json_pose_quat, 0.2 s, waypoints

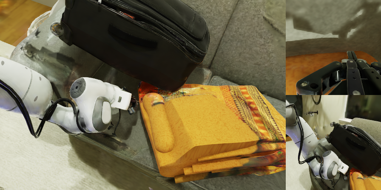R 714 -106 28, 51 -31 -80, 64 76 11, 0. Camera 319 -344 840, 46 25 -85, 47 -88 0
{"arm": {"position": [0.714, -0.106, 0.028], "rotation": [0.310, 0.340, 0.886, -0.056], "gripper": 0.000}}

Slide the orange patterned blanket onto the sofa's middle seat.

{"arm": {"position": [0.716, -0.152, 0.039], "rotation": [0.311, 0.343, 0.884, -0.068]}}
